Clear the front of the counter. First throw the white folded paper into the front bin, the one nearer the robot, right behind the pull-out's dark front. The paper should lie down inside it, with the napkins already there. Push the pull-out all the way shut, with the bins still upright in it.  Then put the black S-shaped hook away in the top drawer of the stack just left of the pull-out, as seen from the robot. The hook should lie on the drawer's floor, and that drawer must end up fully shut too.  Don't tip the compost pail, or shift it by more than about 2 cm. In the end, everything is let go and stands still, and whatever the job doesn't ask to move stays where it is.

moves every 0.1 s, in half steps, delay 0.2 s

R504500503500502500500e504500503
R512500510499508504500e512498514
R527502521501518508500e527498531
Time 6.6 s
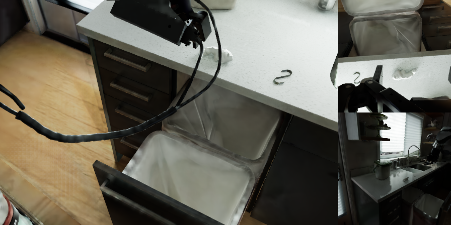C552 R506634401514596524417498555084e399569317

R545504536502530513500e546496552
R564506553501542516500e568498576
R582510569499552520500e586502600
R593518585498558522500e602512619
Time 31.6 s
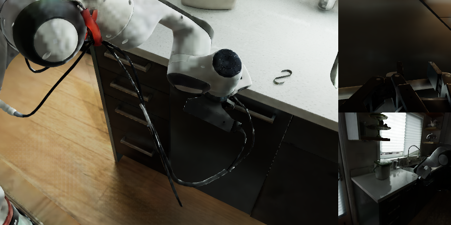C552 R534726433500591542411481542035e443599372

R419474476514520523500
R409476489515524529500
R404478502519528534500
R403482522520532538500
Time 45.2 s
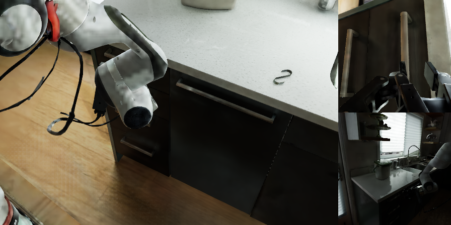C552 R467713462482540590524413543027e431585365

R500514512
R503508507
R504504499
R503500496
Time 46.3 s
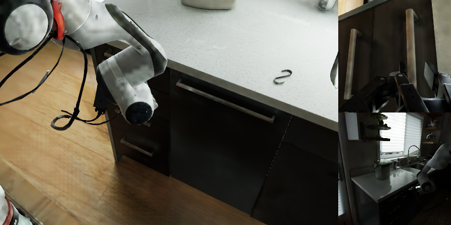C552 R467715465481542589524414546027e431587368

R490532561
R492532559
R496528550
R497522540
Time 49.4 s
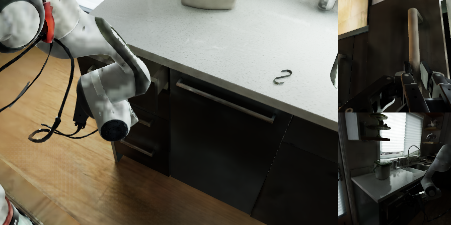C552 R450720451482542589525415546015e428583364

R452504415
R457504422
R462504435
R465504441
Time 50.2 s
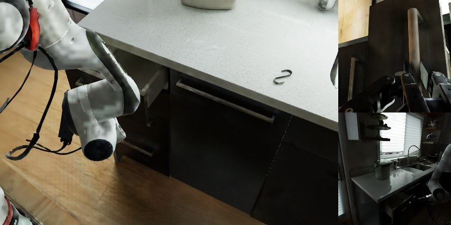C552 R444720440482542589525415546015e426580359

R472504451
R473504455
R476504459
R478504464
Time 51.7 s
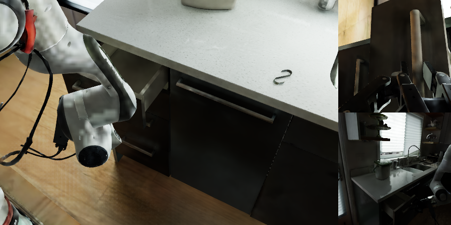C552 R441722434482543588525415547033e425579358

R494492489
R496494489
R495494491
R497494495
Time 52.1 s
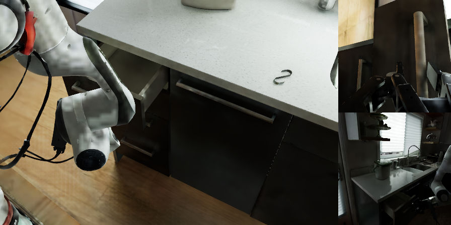C552 R441722433482543589525415546034e425579357

R498494498
R501496504
R505492509
R508492512
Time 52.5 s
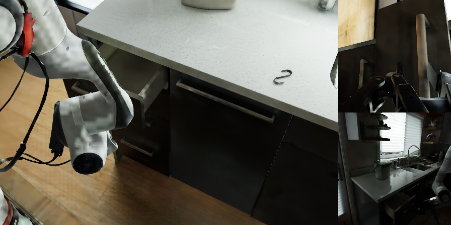C552 R439722431482543589525415546034e425578357

R514478488
R519468463
R538438446496498497500
R553410436492500497500
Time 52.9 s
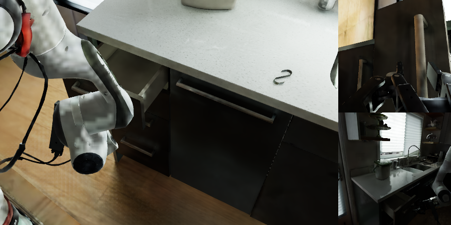C552 R441720429482543589523414546034e423576352

R570386447487500494500
R580370461481500491500
R593374475478500488500
R604384485474500485500
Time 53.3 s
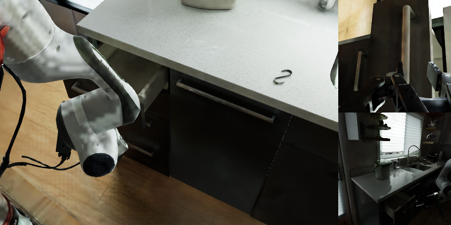C552 R450708422481546587519415550034e417572341

R608414496474500485500
R611444505474500485500
R608470510476500488500
R609492514473500489500
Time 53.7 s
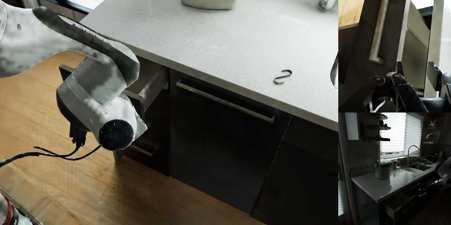C552 R464692420483556581510419558034e406568329

R612504519473500489500
R618514524471500489500
R589520523479500492500
R591524528479500492500
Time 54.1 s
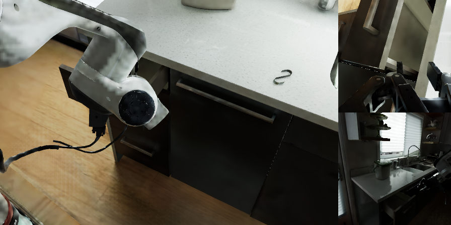C552 R479688420487567573502426567034e408569330

R597524527477500492500
R609520529475500490500
R591516528481500493500
R592516530481500491505
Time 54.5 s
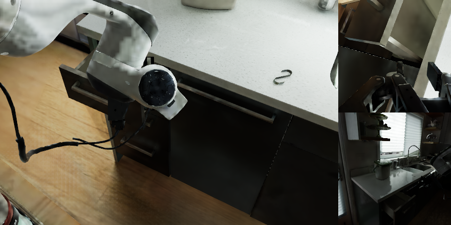C552 R490688422489573567497432574034e413570335

R599518529479500490505
R610516531476500488500
R590516530481502491500
R594516532481502491500
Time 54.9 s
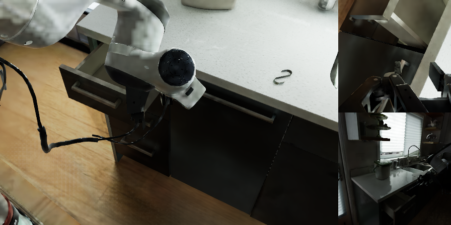C552 R500688423491579561492439578039e417571339

R598518531479500490500
R612516533478500488500
R592514532483502491500
R593516536483500491500
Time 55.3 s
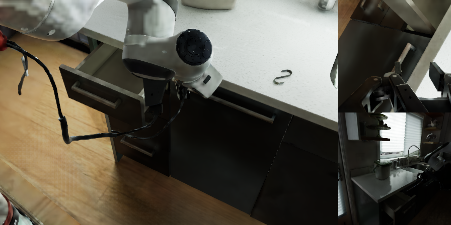C552 R512688424496585553487447584039e423574344

R597516537482500489500
R609514539480498488500
R587514537485500491500
R589516539483500491500
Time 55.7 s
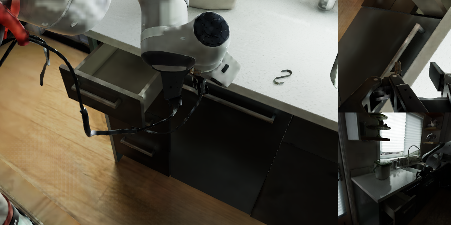C552 R523688424500589546483455587039e427576348

R590516542481498491500
R600512543479496490500
R578512542485498493500
R582514542483498493504
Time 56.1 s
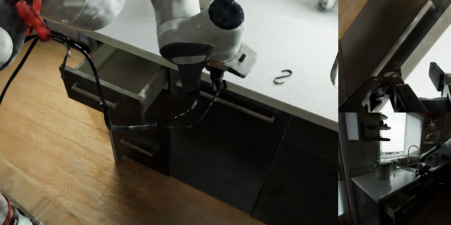C552 R536687426506592538479464591039e433581353

R588514541481498493500
R600512543477496490500
R580512542483498493500
R584514545483498491500
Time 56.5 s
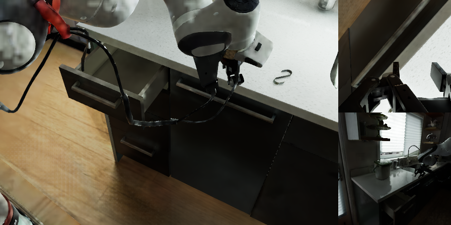C552 R548687427510595530475473593043e439586359

R588516545481498491500
R600514545478496488500
R578514544483498491500
R579516546483498491500
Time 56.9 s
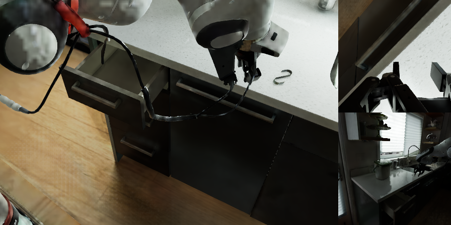C552 R559686428515596523472482594043e444593364

R575516545483498491500
R575514545483496491500
R572514545485498491500
R560516543487498494500
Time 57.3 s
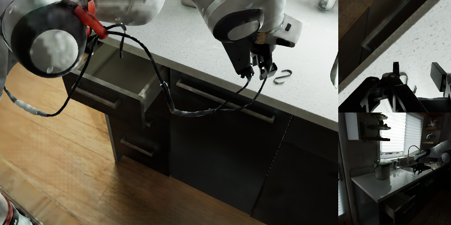C552 R567686429518597517470489595043e449600367

R550516539489498494500
R542516538490498496500
R536514537492500497500
R532514536494500497500
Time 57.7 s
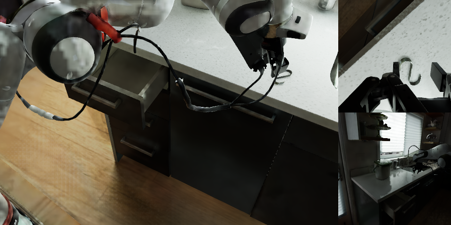C552 R574686431521597512468495595043e453607370

R531514534494500497500
R529516533494500497500
R527516533494500497500
R521516532
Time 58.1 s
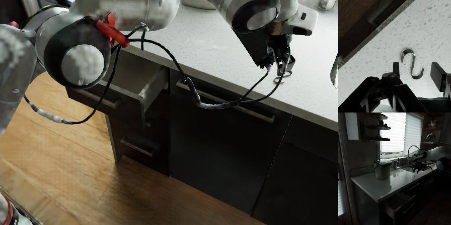C552 R579686432522597509468499595043e456612371

R513516533
R507516532
R503516531
R501516529
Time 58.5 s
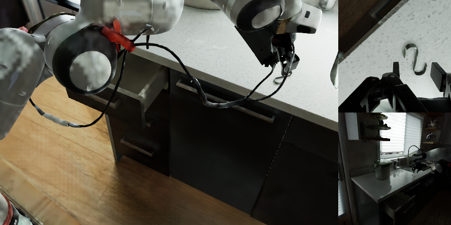C552 R581686432523597508468500595043e458616372

R501516529
R504512527
R504502523
R505490519
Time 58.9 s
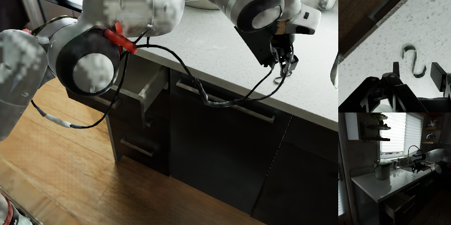C552 R580689433522597507468500595043e459618372

R502484511
R501484504
R500490500
R499496496
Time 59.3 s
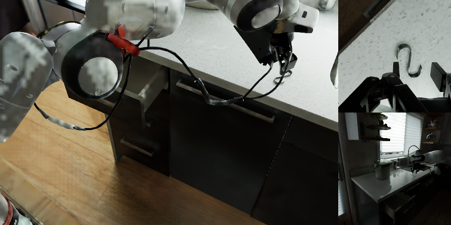C552 R581688436523597507468500595043e460621373

R499500494
R497502495
R496502497
R496502497
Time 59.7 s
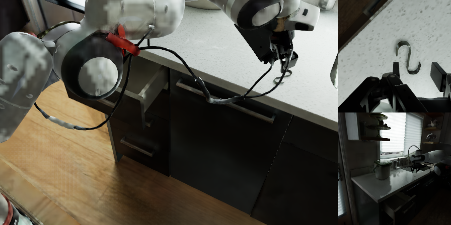C552 R581688436524597507468500595043e460621373

R496502499
R496502499
R496502499
R496502499
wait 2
R498498502
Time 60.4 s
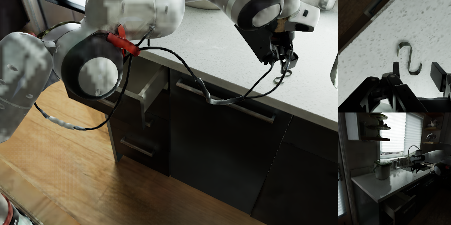C552 R581688435523597507468501595043e460621373

R498496502
R498496502
R507512497502498498500
R514528492503498496500
R520540491
R524548492503498494500
R521536497505498495500
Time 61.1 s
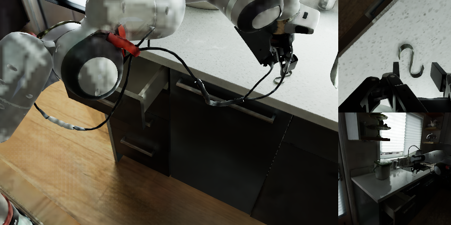C552 R581691434523597507469501595043e460620373

R520538503505498495500
R517536507505498495500
R517532509505496495500
R516532511505496495500
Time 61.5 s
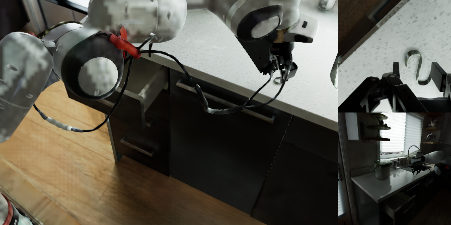C552 R582695432523597507469501595043e460621373

R514530513505496497500
R514530513505496497500
R514524513503496496500
R516524513505496495500
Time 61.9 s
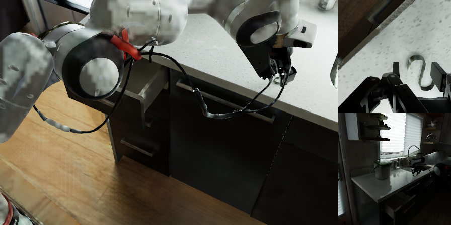C552 R582699432523597507469501595043e460621373

R516524515505498495500
R516522515505498495500
R514522513505498495500
R514518513505498495460
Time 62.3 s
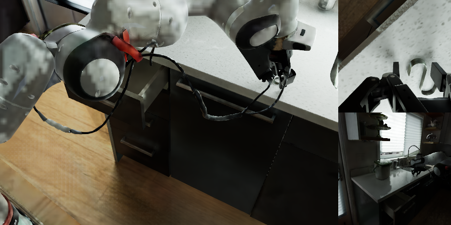C552 R582700432524597507469501595043e460622373

R514516513505498497460
R512514510503498496460
R513516508503498496469
R511516508502498498476
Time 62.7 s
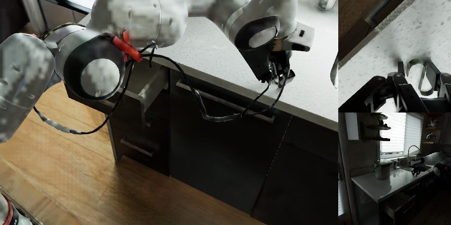C552 R583701433524597507469501595024e460622374

R511516508502498498477
R511516508502498498477
R511516508
R509516506
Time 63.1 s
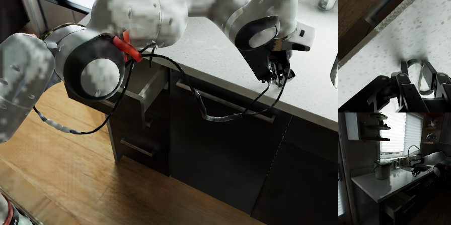C552 R583701433525597508469500595024e460622374

R509516506
R509516506
R509516506
R509516506
R508516503
R506516501
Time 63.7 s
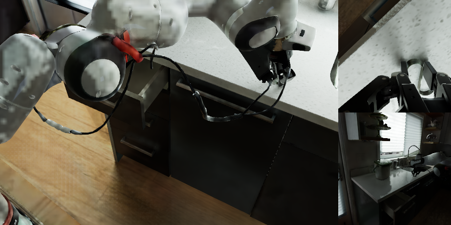C552 R583701434525596508469500595024e460623374

R506516501
R506516501
R506516501
R504516501
R504516501
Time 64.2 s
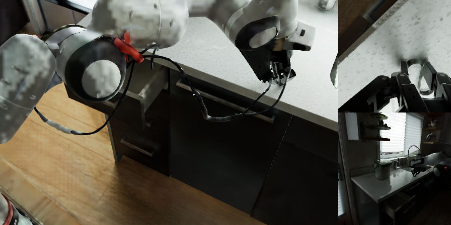C552 R584701434525596509469500595024e460623374

R504516501
R501490496500498500490
R495464493500496500490
R470428495500490500490
R448394497498486502490
R418398506498484502490
R392418512497484506490
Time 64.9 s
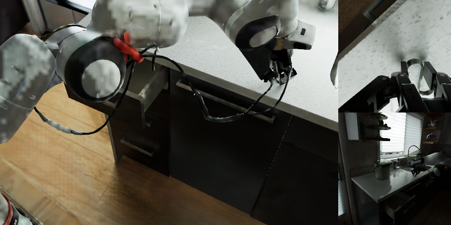C552 R583697434526596509465500594024e458620374

R376448511497482508490
R401470499497488506490
R403480496495488503490
R404484494496486501490
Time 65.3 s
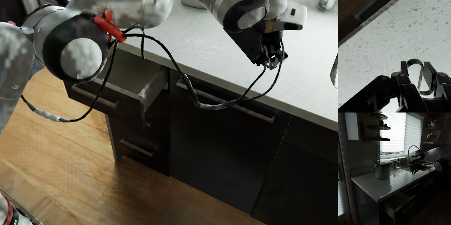C552 R571689440523597512457499590024e451610375

R395484498496484501490
R412480495496486501490
R407478496496486501490
R405478498496486501490
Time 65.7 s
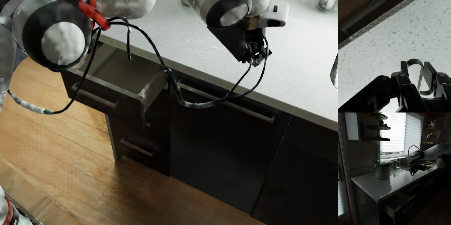C552 R560690444521597513451499587024e445603375

R394478500496484501490
R414480495496486501490
R409478499496486499490
R407480498496484499490
